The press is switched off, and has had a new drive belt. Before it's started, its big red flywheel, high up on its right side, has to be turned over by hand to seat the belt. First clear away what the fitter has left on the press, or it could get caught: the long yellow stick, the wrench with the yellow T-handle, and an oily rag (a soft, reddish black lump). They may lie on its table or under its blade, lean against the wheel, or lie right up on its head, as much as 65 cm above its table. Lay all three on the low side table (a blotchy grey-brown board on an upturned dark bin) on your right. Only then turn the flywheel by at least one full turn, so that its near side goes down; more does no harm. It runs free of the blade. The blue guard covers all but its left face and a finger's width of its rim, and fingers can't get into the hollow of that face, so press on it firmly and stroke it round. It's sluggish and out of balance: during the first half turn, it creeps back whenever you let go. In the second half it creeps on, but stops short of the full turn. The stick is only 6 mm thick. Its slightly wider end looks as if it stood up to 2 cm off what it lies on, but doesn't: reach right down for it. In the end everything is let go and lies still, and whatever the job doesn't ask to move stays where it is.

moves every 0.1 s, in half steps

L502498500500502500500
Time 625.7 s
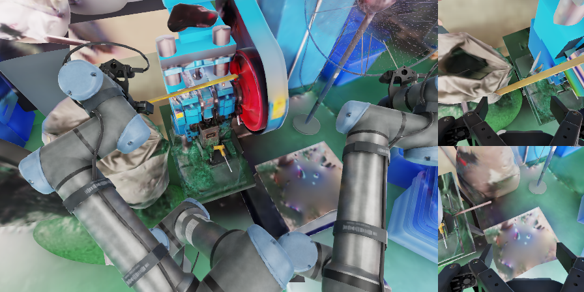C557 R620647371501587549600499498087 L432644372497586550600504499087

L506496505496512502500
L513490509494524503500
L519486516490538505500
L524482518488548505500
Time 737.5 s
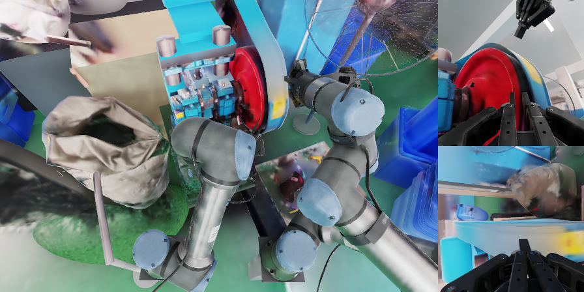C557 R551615382488549586517587453000 L538660373544436563587513453013

L499506506
L497504506
L497504506
L497504506
L499504506
L497504506
L497504506
L497504506
L497504506
L497504506
L497504506
L497504506
L497504506
L498500498
L497498490496500498500
L497490490492500495500
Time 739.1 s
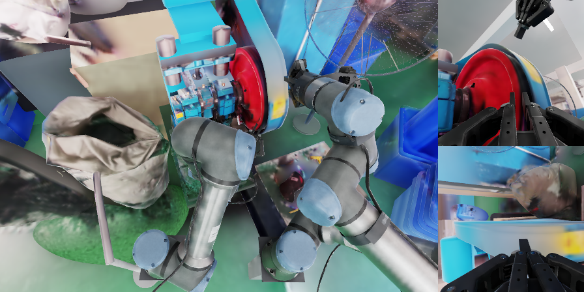C557 R551615382488549586517587453000 L537660372543436563588513454012

L499484492491500493500
L498480498491500491500
L498480498493500491500
L500480498493502491500
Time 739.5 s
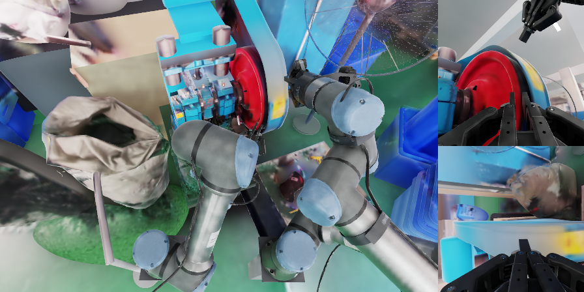C557 R551615382488549586517587453000 L537657371540437567588506453012

L500480498491502493500
L500480500491500491500
L498480500491500491500
L500480500493500491500
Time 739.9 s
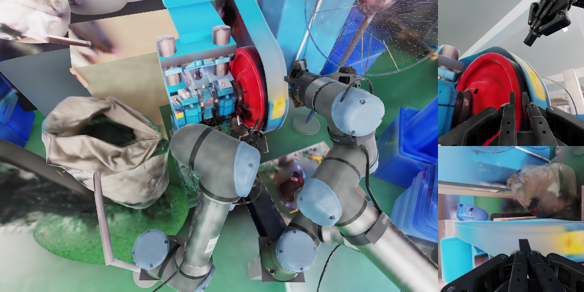C557 R551615382488549586517587453000 L537653371537439570588499453012

L498480500493500491500
L498480502493500491500
L498478502491500491500
L498478504491500491500
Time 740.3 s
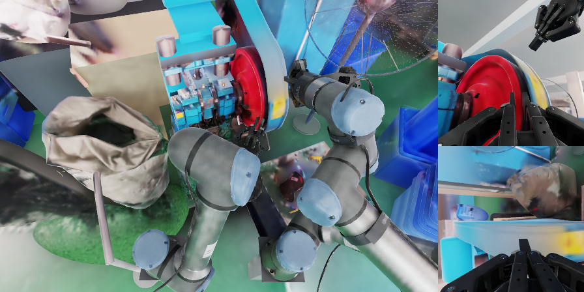C557 R551615382488549586517587453000 L537649371534441573588492453012

L500480502491500491500
L498480504493500491500
L498480502493500491500
L498480504493498491500
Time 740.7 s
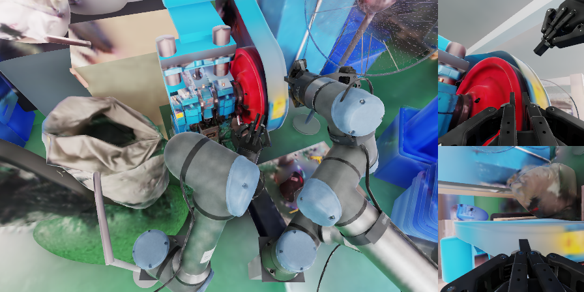C557 R551615382488549586517587453000 L536645372530443576587485454012

L498480504491498491500
L497480506491498491500
L497480506491500491500
L497480506493498491500
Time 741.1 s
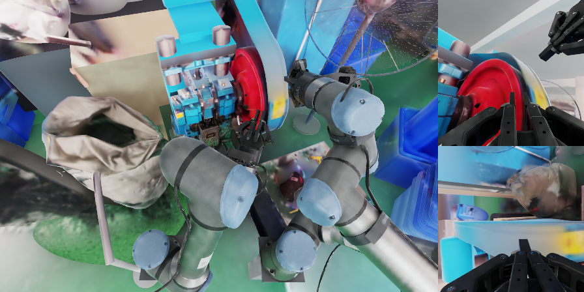C557 R551615382488549586517587453000 L536642373527446580587477456012

L497480506493498493500
L497480506491498493500
L497480508489500493500
L495480508487500493500
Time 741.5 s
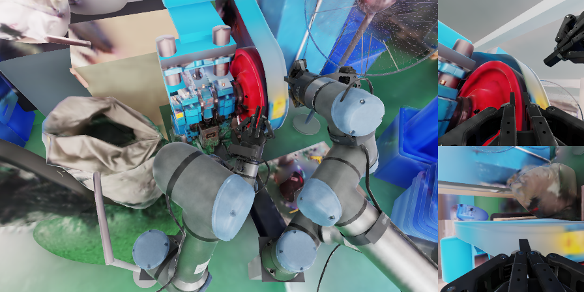C557 R551615382488549586517587453000 L535638374523450583586471458012

L495480508486500495500
L495482508486500495500
L497482510486500495500
L495482510486500495500
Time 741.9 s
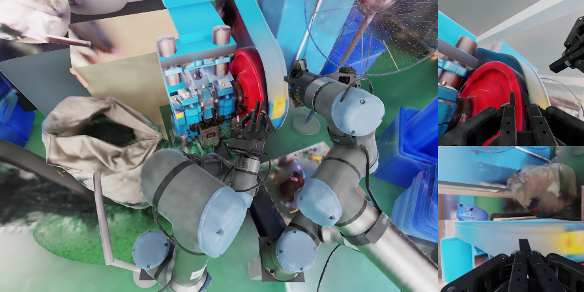C557 R551615382488549586517587453000 L535635376522456587585465461012

L495482510484500495500
L495482510484500495500
L497484512484500495500
L495482512486500495500
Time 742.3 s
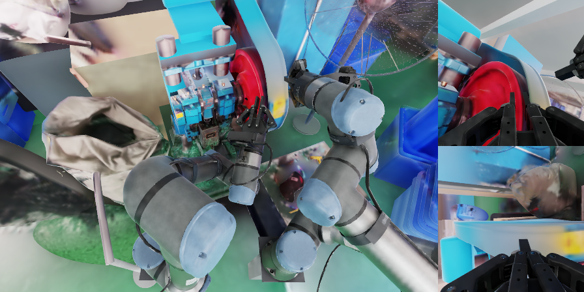C557 R551615382488549586517587453000 L534632378521464591584458465012

L495482512486500495500
L495482512486500495500
L495484514486500495500
L493484513486500495500
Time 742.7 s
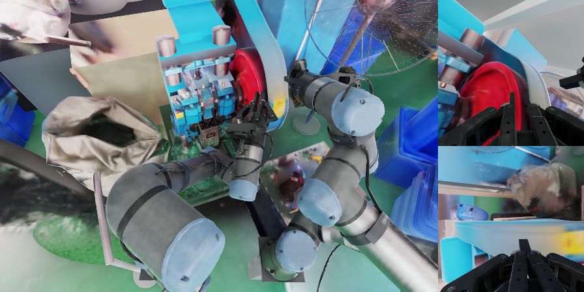C557 R551615382488549586517587453000 L533628380520472594582453468012

L493484515486500495500
L493484515486500495500
L492486517485500493500
L493486515485500493500
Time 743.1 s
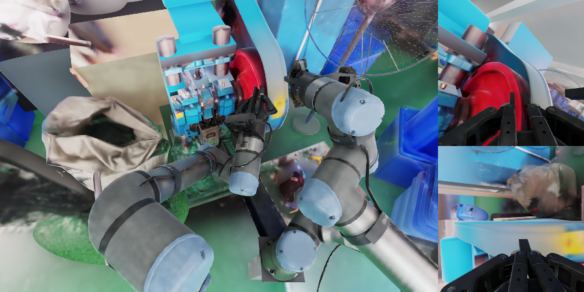C557 R551615382488549586517587453000 L532626383519480596581447473012

L493486515484500495500
L493486515486498495500
L492486517486498495500
L492486519486500495500
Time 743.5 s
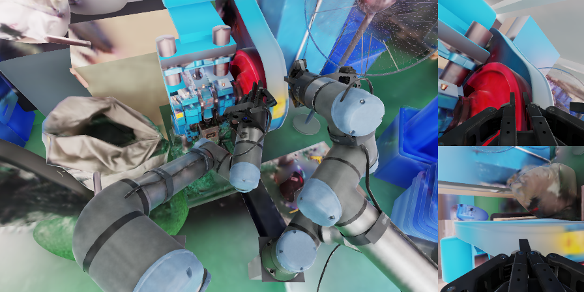C557 R551615382488549586517587453000 L531623385518488598579442478012

L490488517486500495500
L495492512490500497500
L497496506
hold
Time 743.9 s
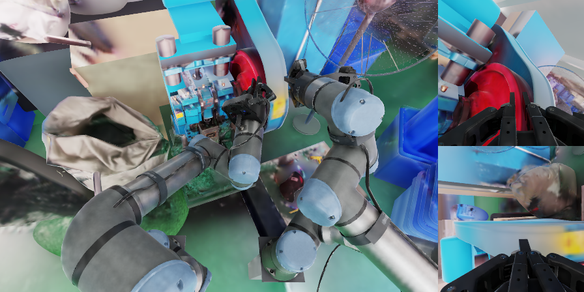C557 R551615382488549586517587453000 L531622387518493598578440481012

hold
hold
hold
L495496510492500497500
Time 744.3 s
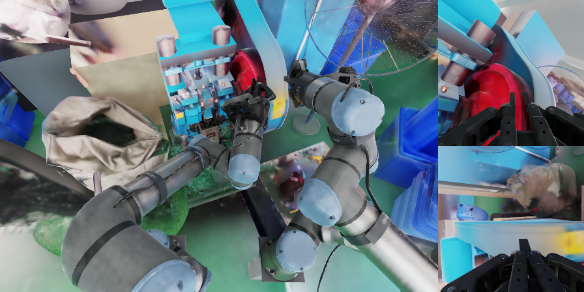C557 R551615382488549586517587453000 L530622387518494598578440482012

L492490519485500493500
L490486519485500493500
L490488521485500493500
L490488523482500494500
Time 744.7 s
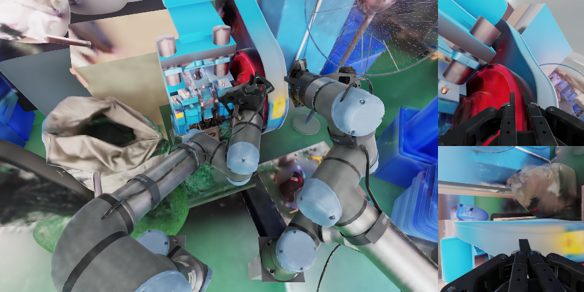C557 R551615382487549586517587453000 L529620390518501598576436487012

L490486527479500492500
L492488521482500494500
L492492523482500494500
L490492525483500492500
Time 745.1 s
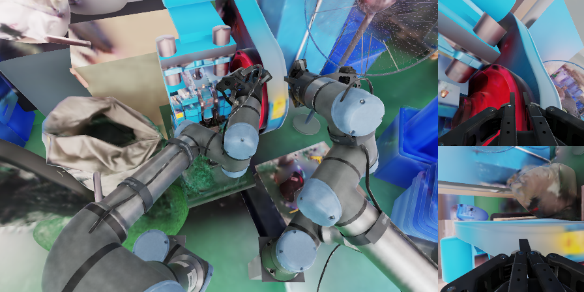C557 R551615382487549586517587453000 L527618396518514597573432496012

L487490529479500492500
L490492523483500492500
L492494523482500494500
L492496525483500492500
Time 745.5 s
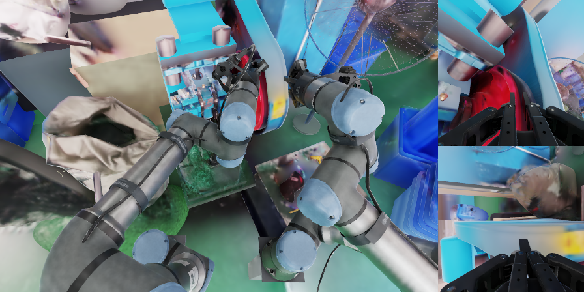C557 R551615382487549586517587453000 L526617400519524595570428504012

L489494529479500492500
L490496525483500492500
L490498525482500494500
L490500525480500494500
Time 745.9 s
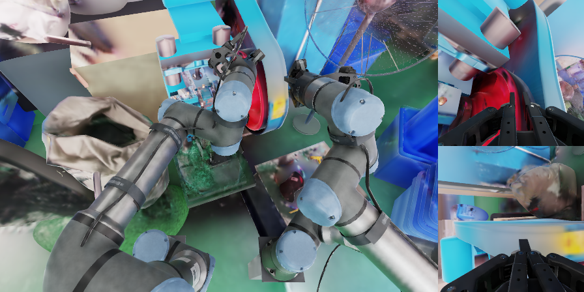C557 R551615382487549586517587453000 L524616405520535592566426513012

L489500529479500492500
L492502525483500492500
L492504525482500494500
L492504527480500494500
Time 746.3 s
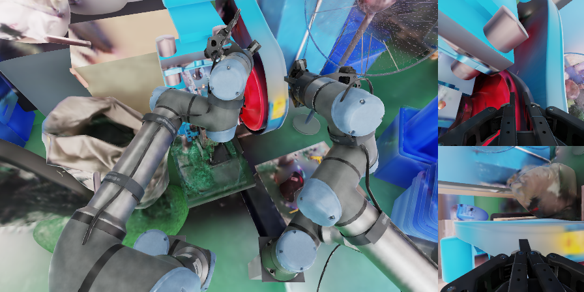C557 R551615382487549586517587453000 L522616409522543588564426520012

L489504531479500492500
L492504525483500492500
L496512518488500495500
L501518512492500497500
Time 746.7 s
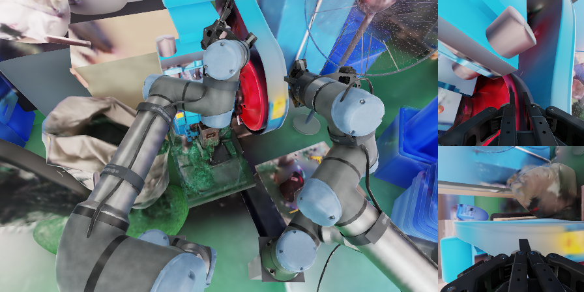C557 R551615382487549586517587453000 L521617413524552582560426529012

L504518504498500500500
L504514496502500502500
L507508491506500503500
L507508491506500503500
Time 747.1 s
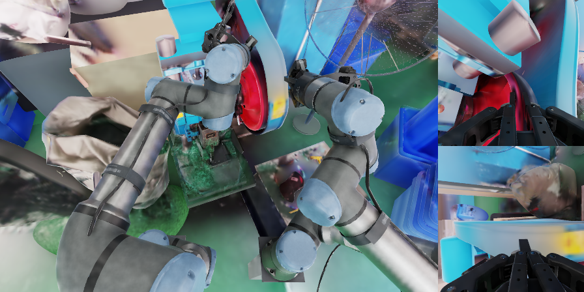C557 R551615382487549586517587453000 L521619413523551583561426528012

L507506489508500503500
L509508487510500505500
L510508483510502505500
L510506483510502505500
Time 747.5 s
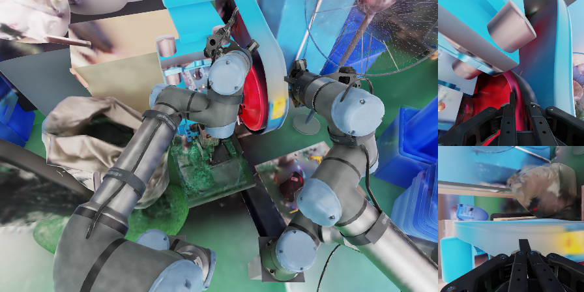C557 R551615382487549586517587453000 L522619411522545586562425523012

L509508489506502503500
L507508491506500503500
L507508491506500503500
L509508489506500505500
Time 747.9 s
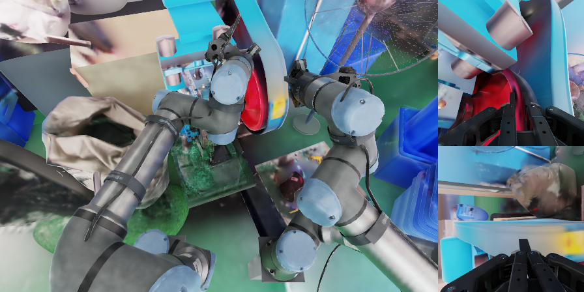C557 R551615382487549586517587453000 L523619409521542588563425520013

L509508489506502505500
L507508491506502503500
L507508491506502503500
L507508493
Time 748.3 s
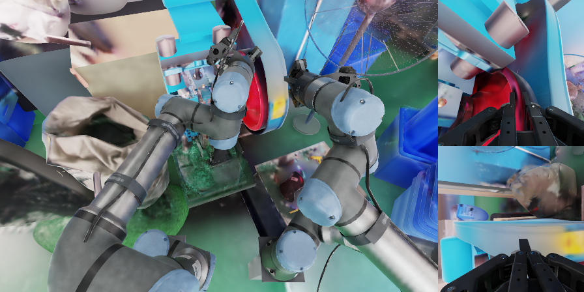C557 R551615382487549586517587453000 L523619407521538590565426516013

L507508495
L507510495502500502500
L507510495
L507510493504502502500
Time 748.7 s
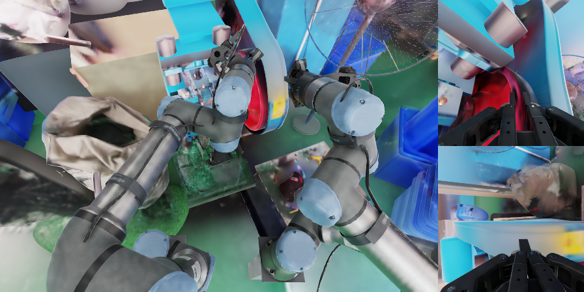C557 R551615382487549586517587453000 L524619406520536591565426515013

L507510495
L507510495504502502500
L507510495
L506508497
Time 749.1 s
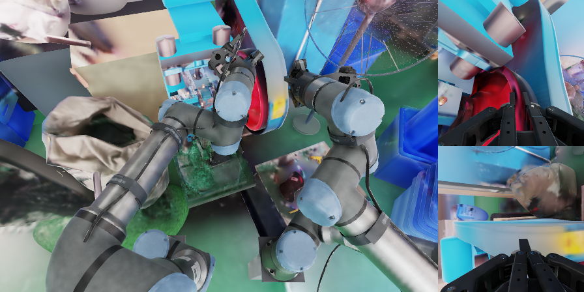C557 R551615382487549586517587453000 L524619406520534592566426513013

L506510497500500502500
L506510497
L507510495504502502500
L507510495
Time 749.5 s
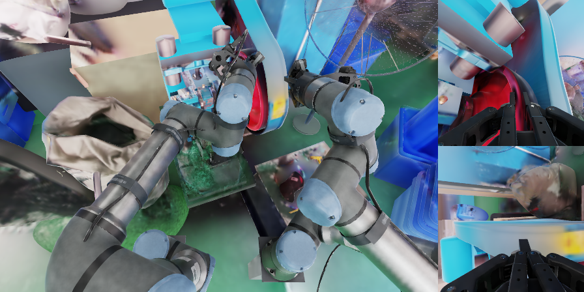C557 R551615382487549586517587453000 L524619405520532593566426511013

L507510493504502502500
L507510495
L506510497
L504508500
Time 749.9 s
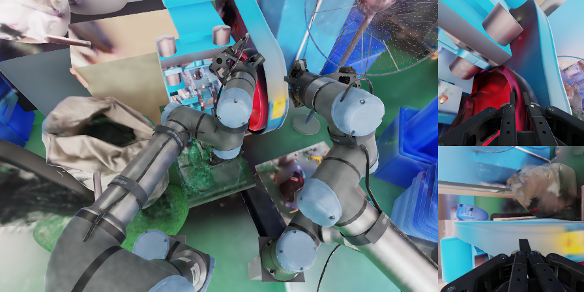C557 R551615382487549586517587453000 L524619404520531593567426510013

L504508500
L504508500
L504510500
L504510500
L504508500
L504508500
L504508500
L504510500
L504510500
L504508500
L504508500
L504510498500500502500
L507510495502500502500
L507510489508500505500
L509512485510502505500
L510514481513502507500
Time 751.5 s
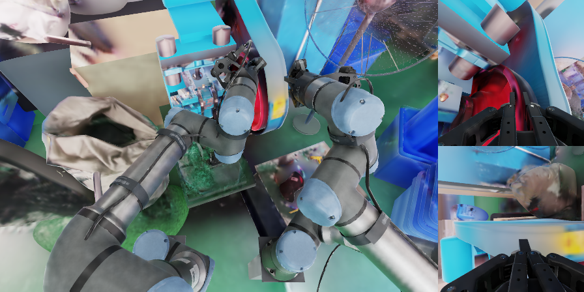C557 R551615382487549586517587453000 L525619402519526595568427506013

L512514479515502507500
L512516475519500508500
L512518473519500508500
L512518473519500510500
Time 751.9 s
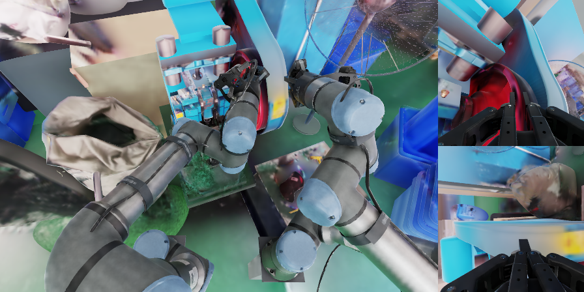C557 R551615382487549586517587453000 L527620397518514597571430497013

L512520475519500510500
L512520475519500510500
L512522475519500508500
L512522475519500510500
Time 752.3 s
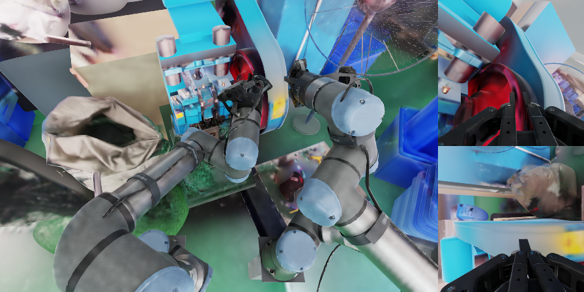C557 R551615382487549586517587453000 L529622393517502598575435488013

L512522477519500510500
L509518485511502507500
L507518489512502505500
L507520487512502505500
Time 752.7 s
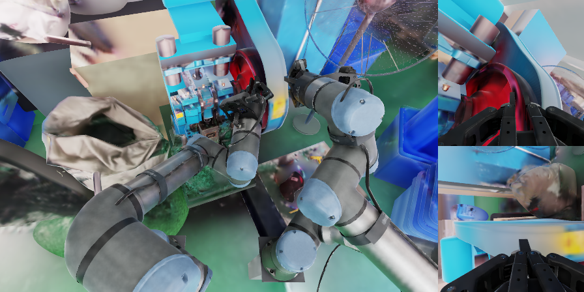C557 R551615382487549586517587453000 L530624389518492598577439481013

L507520487513500507500
L507520487509500507500
L507518491509500507500
L507520489510500505500
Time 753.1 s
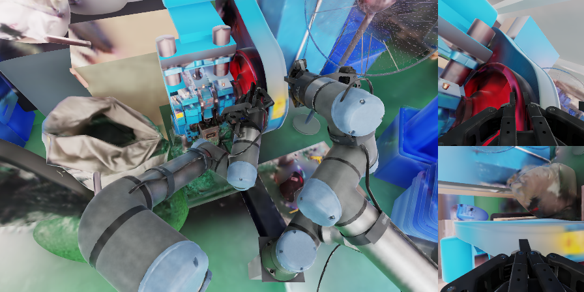C557 R551615382487549586517587453000 L531626387519485597579443476013

L505516492508500505500
L505518492508500505500
L505516494508500505500
L505516492508498505500
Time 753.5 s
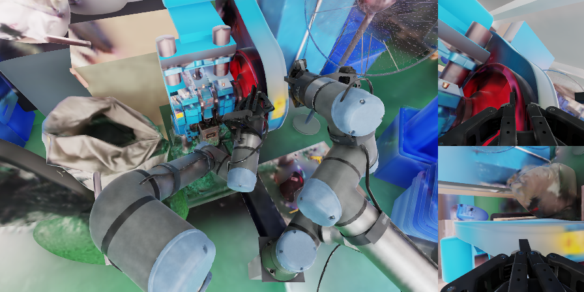C557 R551615382487549586517587453000 L531627385519479596580446473013

L505516494506498505500
L505516494504500504500
L504514496504500502500
L504514498502500504500
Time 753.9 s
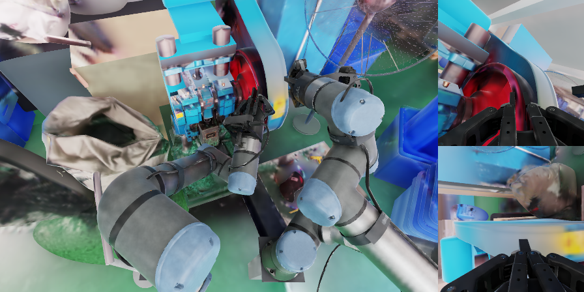C557 R551615382487549586517587453000 L532628384519476595581449471013

L504512498504500504500
L504514498
L504514498504500502500
L502512500
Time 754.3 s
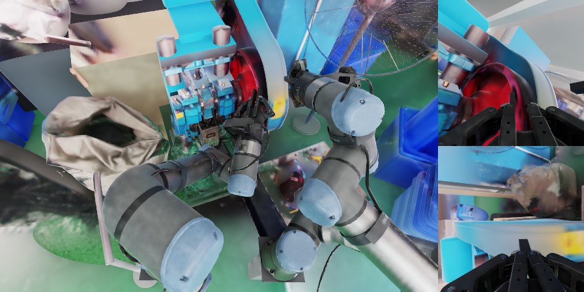C557 R551615382487549586517587453000 L532629383519473594581450469013

L502512500502500502500
L502512500502500504500
L504514498
L504514498502500504500
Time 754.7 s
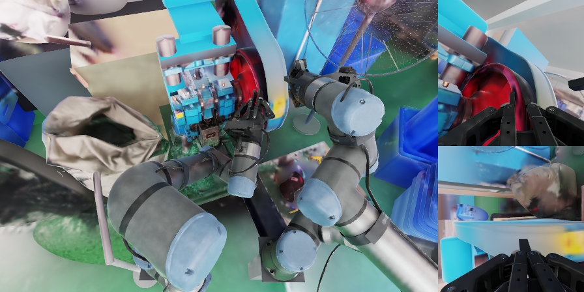C557 R551615382487549586517587453000 L532630383519471594582452468013

L504514498502500502500
L502512500
L502512500502500502500
L502512500
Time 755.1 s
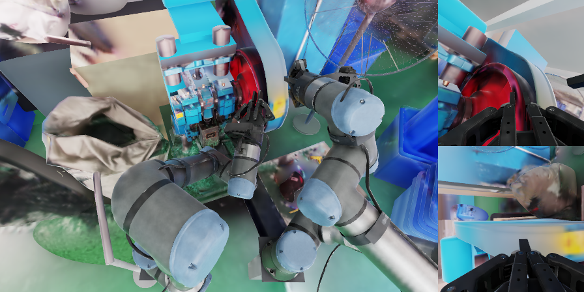C557 R551615382487549586517587453000 L532631382520469593582453467013

L502512500502500504500
L502510502
L502510502
L502508504
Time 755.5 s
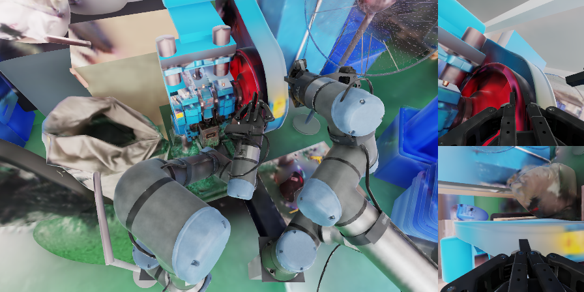C557 R551615382487549586517587453000 L532631382520468593582454466013

L502508504
L502508504
L502508504
L502508504
L502508504
L502508504
L502508504
L502508504
L502508504
L502508504
R500492498500500500540 L500504500
R503484494500500500540 L496500496
R503478492500500500540 L495498490
